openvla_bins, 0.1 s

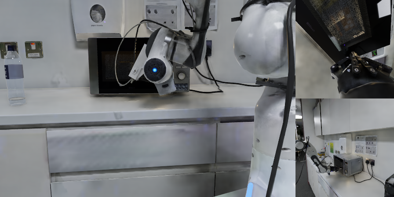R 76 -118 1165, 16 -9 98, 45 -88 -15, 0. Camera 214, -1 -98 -18

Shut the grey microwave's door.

129 127 132 128 128 124 0
